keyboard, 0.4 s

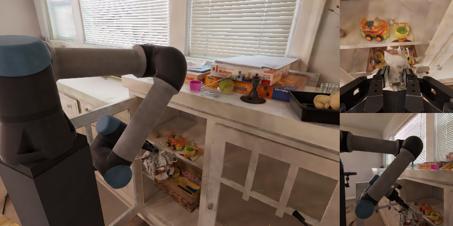R -77 520 770, 51 69 51, 71 0 -71, 29. Camera 271, 0 41 91, 100 0 0

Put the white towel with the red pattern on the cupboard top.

> a7 r106 w7 k1 q1 j2 x29
